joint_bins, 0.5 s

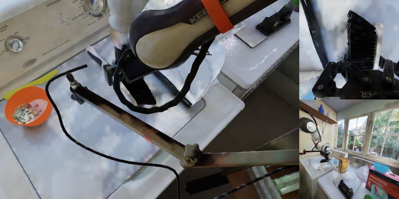R joints 39 31 15 -107 -3 141 38, 535 -377 35, 11 6 -99, 96 25 12, 72. Camera 566 -62 533, -13 -44 -89, -96 28 0

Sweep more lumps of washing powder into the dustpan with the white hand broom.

128 130 128 128 127 130 128 96
